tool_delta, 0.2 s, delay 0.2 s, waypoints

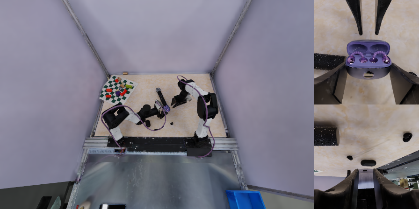R 105 865 474, -31 94 -16, 44 -1 -90, 23. L 34 874 440, 89 18 43, 44 -1 -90, 65. Camera 974, -3 87 49, 100 4 0

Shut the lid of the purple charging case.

R493499503501496499499 L501500500500500500459
